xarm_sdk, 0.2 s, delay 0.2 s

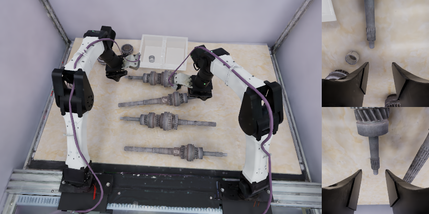R 393 -152 74, 2 13 -99, 100 7 3, 49. L 486 239 69, 7 -35 -93, -100 3 -9, 50. Camera -81 16 840, 46 2 -89, 4 -100 0
right.set_servo_cartesian([393.2, -152.4, 73.9, 178.0, -7.1, 94.5])
right.set_gripper_position(461)
left.set_servo_cartesian([486.4, 239.3, 68.8, -174.7, -20.4, -93.4])
left.set_gripper_position(464)

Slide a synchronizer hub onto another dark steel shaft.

right.set_servo_cartesian([395.8, -150.6, 81.1, 175.6, -5.1, 97.1])
right.set_gripper_position(454)
left.set_servo_cartesian([482.0, 298.2, 131.1, -169.9, -10.7, -96.0])
left.set_gripper_position(472)
